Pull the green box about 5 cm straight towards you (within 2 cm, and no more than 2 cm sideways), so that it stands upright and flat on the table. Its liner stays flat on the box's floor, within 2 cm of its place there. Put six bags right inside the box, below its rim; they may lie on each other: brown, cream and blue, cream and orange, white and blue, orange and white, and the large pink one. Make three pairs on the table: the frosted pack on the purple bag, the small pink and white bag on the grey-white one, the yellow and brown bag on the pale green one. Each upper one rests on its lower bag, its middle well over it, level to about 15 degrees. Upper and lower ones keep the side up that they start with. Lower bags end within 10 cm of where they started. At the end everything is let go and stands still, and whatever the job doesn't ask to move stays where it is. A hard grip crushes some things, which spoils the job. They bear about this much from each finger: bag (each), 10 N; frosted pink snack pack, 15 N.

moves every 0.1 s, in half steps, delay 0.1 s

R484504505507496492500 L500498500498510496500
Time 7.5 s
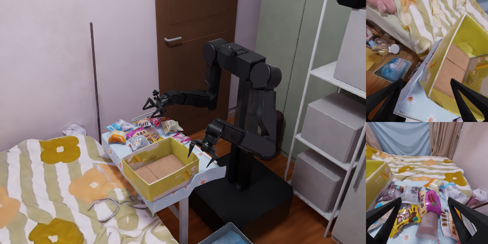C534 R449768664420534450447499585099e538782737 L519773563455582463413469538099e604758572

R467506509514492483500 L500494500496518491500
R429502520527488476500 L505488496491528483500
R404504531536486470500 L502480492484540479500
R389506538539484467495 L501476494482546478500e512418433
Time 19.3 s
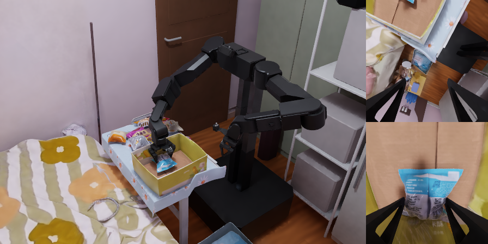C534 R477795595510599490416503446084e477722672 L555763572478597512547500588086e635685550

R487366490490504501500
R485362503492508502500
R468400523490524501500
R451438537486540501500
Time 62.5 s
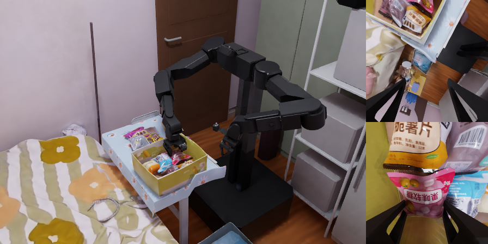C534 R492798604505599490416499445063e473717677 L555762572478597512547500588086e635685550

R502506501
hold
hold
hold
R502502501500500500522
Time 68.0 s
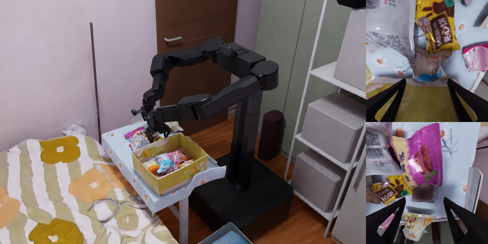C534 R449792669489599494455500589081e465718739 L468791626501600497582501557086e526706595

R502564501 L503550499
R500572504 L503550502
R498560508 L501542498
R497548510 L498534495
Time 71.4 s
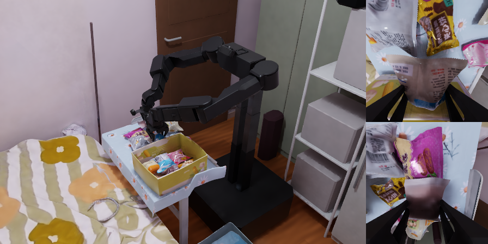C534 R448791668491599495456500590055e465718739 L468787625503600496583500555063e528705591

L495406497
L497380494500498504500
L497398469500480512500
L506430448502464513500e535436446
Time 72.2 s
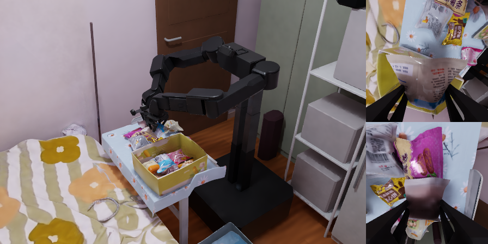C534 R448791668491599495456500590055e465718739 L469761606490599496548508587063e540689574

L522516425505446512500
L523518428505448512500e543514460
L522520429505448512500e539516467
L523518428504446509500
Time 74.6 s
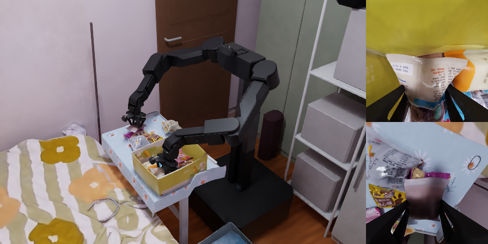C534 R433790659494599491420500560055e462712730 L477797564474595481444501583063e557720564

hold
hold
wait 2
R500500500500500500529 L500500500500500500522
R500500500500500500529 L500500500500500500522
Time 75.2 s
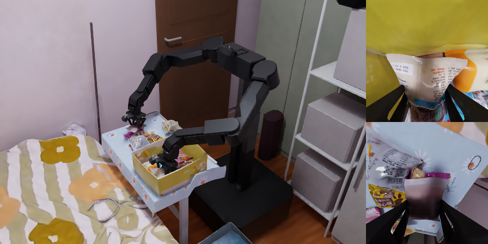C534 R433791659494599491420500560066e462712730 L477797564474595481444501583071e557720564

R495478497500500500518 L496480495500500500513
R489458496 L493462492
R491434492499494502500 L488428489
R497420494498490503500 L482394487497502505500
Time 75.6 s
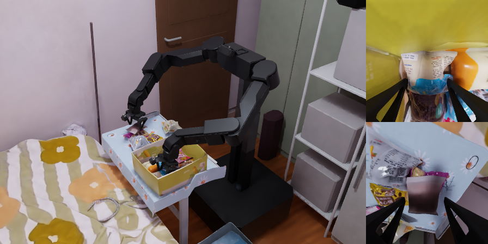C534 R431786658494600493419499559083e461710730 L478794565477596482444502583083e558717563

R520440489497472501500 L493366492496506507500
R532466493499454502500 L511362497497508505500
R537486496503446502500 L554396506498524503500
R540490495504442500500 L592430513499540502500
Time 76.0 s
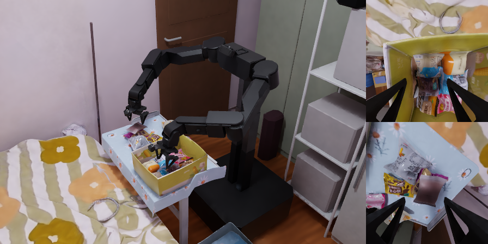C534 R437779655496600492405499532083e461705730 L479770564472595484449500586083e565707557

R536490493503442502500 L631470512498548496500e633478440
R535490488503444502500 L638482512498548496500e641484451
R537494487503442502495 L638490528505548496500
R538494482503442502495 L639492531503550495500
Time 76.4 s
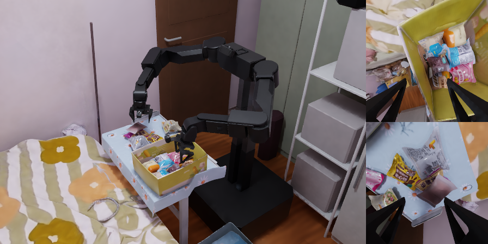C534 R444778655498600494401498489082e460702728 L504766566470595492481502598083e589701548

R538494482503444502495 L640488524500548496500
R532496484503444502500 L642492521500546496500
R529500485503444502500 L639488519500546496500
R528502484503448502500 L638488516498546495500
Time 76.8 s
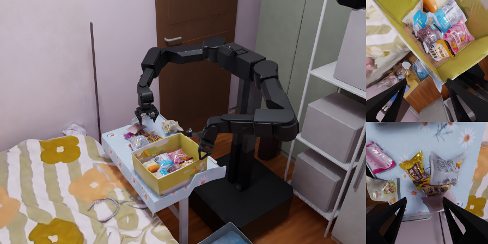C534 R452779652500600497415498447077e460700723 L531765570472596504517501599083e615695546

R528506486504450500500 L626486514499542497500
R527512485503450502500 L615482512501536498500
R520532486502462501500 L582484510498526499500
R518550489501474498500 L556488507498518499500
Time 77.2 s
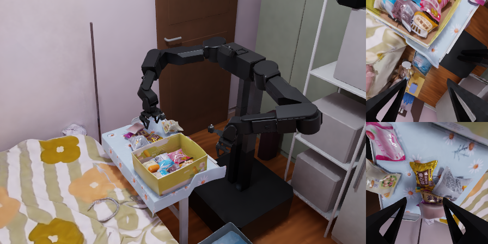C534 R457782649499600499440498420077e460702716 L553763571477597510542501591083e633690549

R510558499501490498500 L525490509500512500500
R509554500 L509492505
R502526497e505532503 L503492502
R499504493e502518504 L503492502
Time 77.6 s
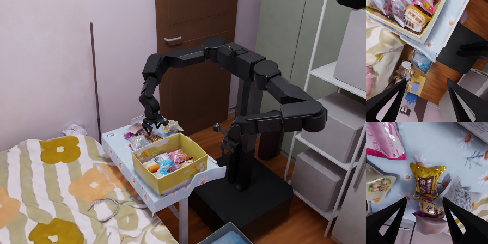C534 R459792650499600501444500417077e460707713 L556763572478597512547500588083e637689550

R501496489 L503492502
R498496495 L503492502
R500496496 L505496503
R500496496
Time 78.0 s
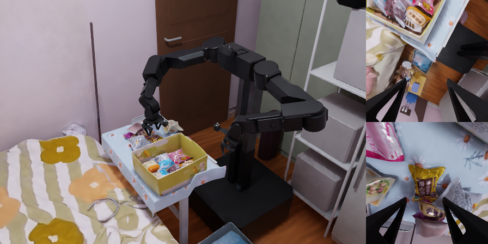C534 R459792649500600500444500417077e461709713 L556762573477597512547500588083e638688550

hold
hold
hold
hold
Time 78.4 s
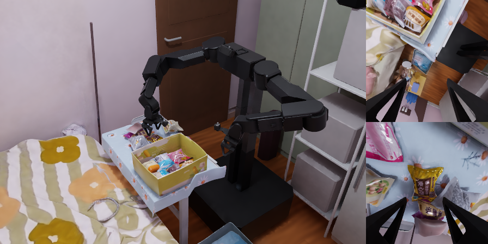C534 R459791649500600499443499418077e461710713 L556762573477597512547500588083e638688551

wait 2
R500520500
R502540501
R503556502
R503558499502500497500
R499546497
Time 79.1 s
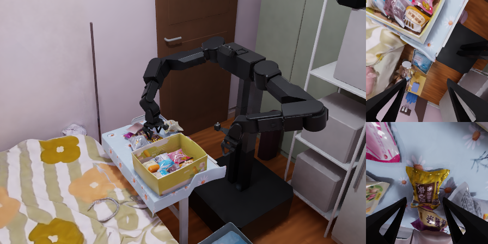C534 R460801649501600499445500417077e462714712 L556762573477597512547500588083e638688551

R495538497
R496520500502502501495
R498508499502502501495
R498500496499500502495
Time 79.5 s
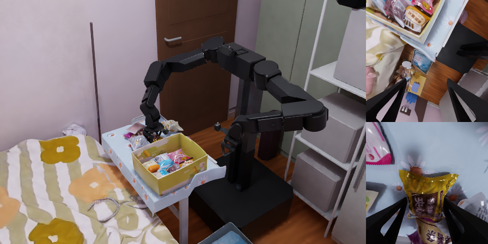C534 R459806649501600500444501417072e463717710 L556762573477597512547500588083e638688551

R498500496500500500495
R499500497500500500495
R499500497500500500495
R498498499500500500495
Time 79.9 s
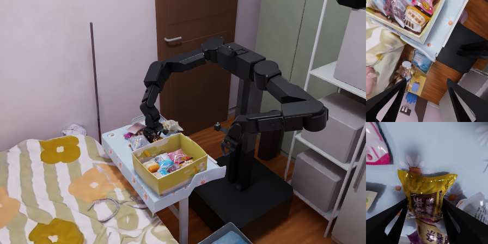C534 R459806649501600500444501417065e463717710 L556762573477597512547500588083e638688551

R498498499500500500495
R498500499500500500495
R498500499500500500495
R494484499500500500495
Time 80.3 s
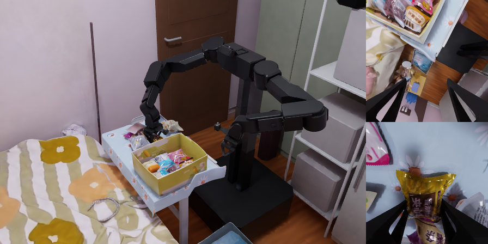C534 R459806649501600500444501417057e463716710 L556762573477597512547500588083e638688551

R490468497500500500495
R490442497499500502495
R488420498498500503495
R496424500
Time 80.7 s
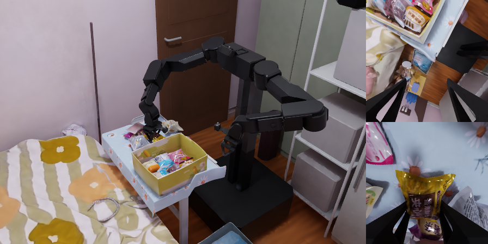C534 R459797647501600501443501418050e462713710 L556762573477597512547500588083e638688551

R497440505
R503470506e497490517
R504488505e500502512
R503494502
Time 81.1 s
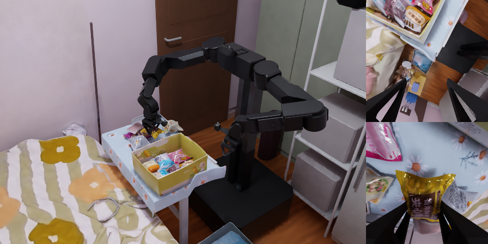C534 R457789647500600500443500418049e461708712 L556762573477597512547500588083e638688551

R505500507
R507502508
R505502507
R504500505
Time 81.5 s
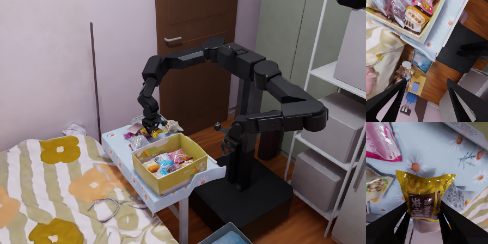C534 R458790647500600500444500417049e461709712 L556762573477597512547500588083e638688551

hold
hold
hold
hold
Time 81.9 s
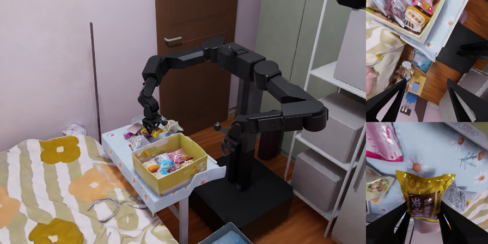C534 R458790648500600500444500417049e460708715 L556762573477597512547500588083e638688551

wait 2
R509484512
R518470522
R539466550500508500500
R554464567499518502500
R574482593502520501500
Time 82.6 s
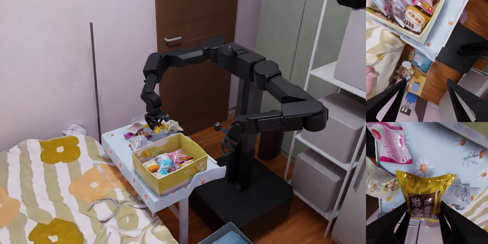C534 R464783656500600499436499423049e461707725 L556762573477597512547500588083e638688551

R589498599501524498500
R598508595502524497500
R597510592503522495500
R568520559500512496500
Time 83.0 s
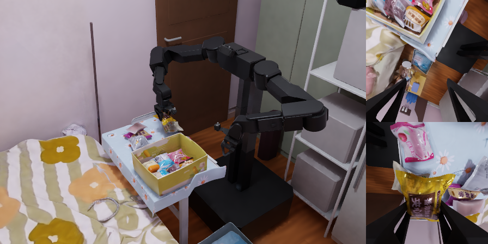C534 R478783674498600499420498440049e463707743 L556762573477597512547500588083e638688551

R543532534500504496500
R517538514
R510534506
R505524503
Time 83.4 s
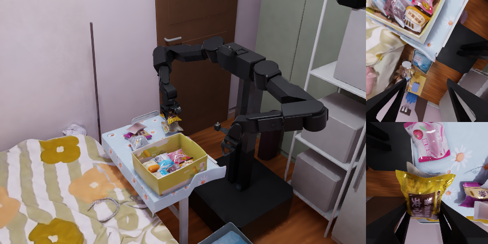C534 R483787678500600499419499441049e466709749 L556762573477597512547500588083e638688551

R501516503
R499512502
R497512501
R497512501
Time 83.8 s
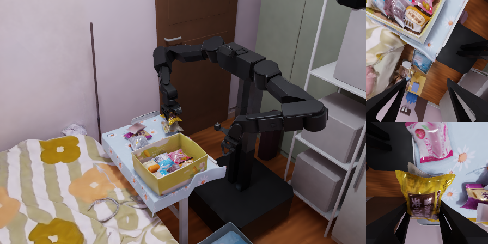C534 R483788679500600499419500441049e466710748 L556762573477597512547500588083e638688551

R498508499
R500506500
hold
hold
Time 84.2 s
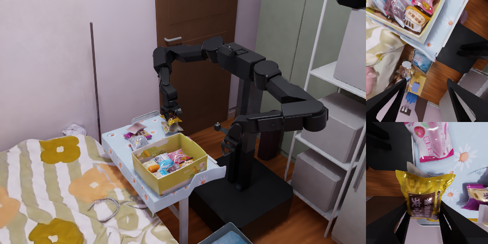C534 R483789679500600500419500441049e466710748 L556762573477597512547500588083e638688551

hold
hold
hold
R501498498500500500529
R500498500500500500529
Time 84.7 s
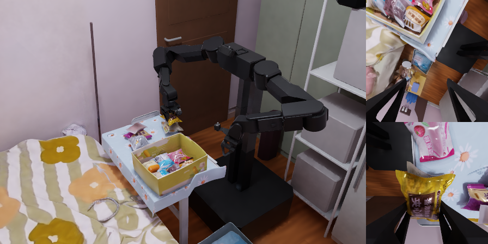C534 R483789679500600500419500442061e465710748 L556762573477597512547500588083e638688551

R495480497500500500517
R489460496
R492434491
R495416485496498502500
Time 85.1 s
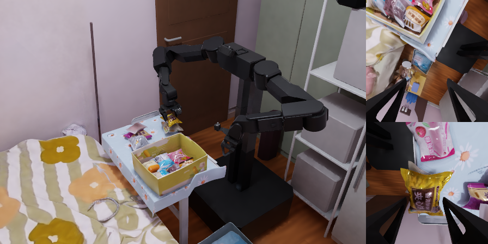C534 R483785679502600503418503442077e465708746 L556762573477597512547500588083e638688551

R527436444495486504505
R550464409497478505505e472488399
R579494381497470501508e471502352
R576506387500470504506
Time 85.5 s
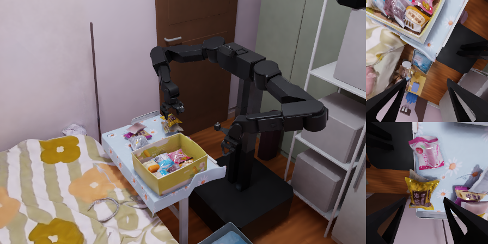C534 R490778663499600502425500434083e462707734 L556762573477597512547500588083e638688551

R549542429502482501500
R523570456502490501500
R504574493e504518461
R497558505e502504476
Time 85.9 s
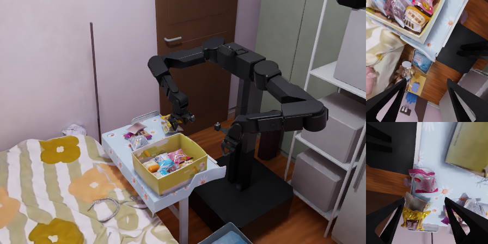C534 R499789653500600502431501427085e461711715 L556762573477597512547500588083e638688551

R490522501
R489500496
R494494494
R496494495
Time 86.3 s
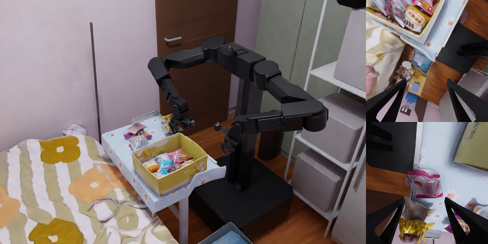C534 R498793654498600504432501427085e461712713 L556762573477597512547500588083e638688551

R496494495
R496494495
R496494495
R498496496
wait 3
R499520497
R498540496497502501500
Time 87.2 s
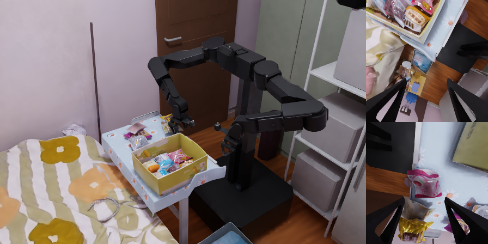C534 R497793652497600502432500427085e462713712 L556762573477597512547500588083e638688551

R499560502
R506572513
R506564513
R504550509
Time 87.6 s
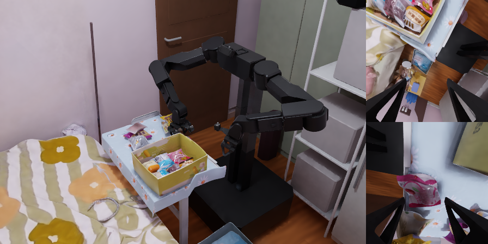C534 R496803651497600501431498428085e463717711 L556762573477597512547500588083e638688551

R504532509503500499495
R506520510504500498495
R504510509503500499495
R507508508503500499495
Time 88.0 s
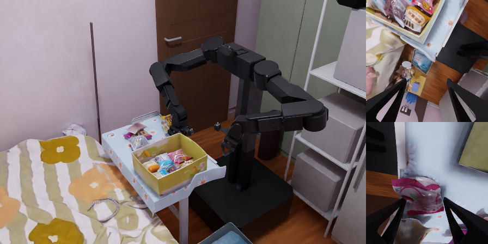C534 R496806651497600501430498428080e463719710 L556762573477597512547500588083e638688551

R508508509501500498495
R509508508502498497495
R507506508503498499495
R502504505500500500495
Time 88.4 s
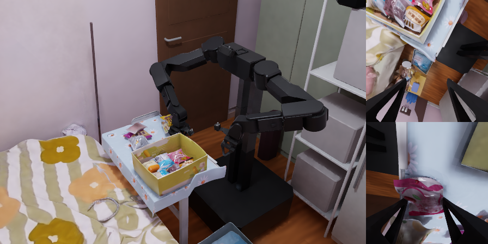C534 R496806652497600501431499428072e463720710 L556762573477597512547500588083e638688551

R502504504501500498495
R502502504501500498495
R496486500500500500495
R489470499500500500495
